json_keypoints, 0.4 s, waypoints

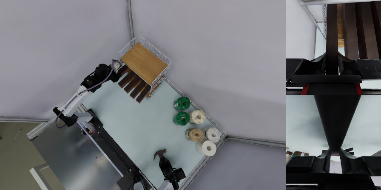R 253 -319 36, 10 20 -97, -96 27 -5, 29. L 400 382 283, 82 11 -56, 11 -99 -3, 33. Camera 295 -15 1124, 16 19 -97, 77 -64 0
{"right": {"points": [240.8, -342.9, 153.3, 276.7, -325.7, 37.5, 229.3, -312.5, 35.2]}, "left": {"points": [302.0, 369.1, 350.6, 403.2, 355.5, 282.2, 397.5, 408.6, 284.0]}}

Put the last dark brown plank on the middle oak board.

{"right": {"points": [236.9, -341.3, 134.1, 255.2, -318.9, 17.2, 235.9, -313.4, 17.0]}, "left": {"points": [310.5, 366.9, 331.6, 413.0, 366.4, 268.5, 411.2, 386.3, 268.5]}}
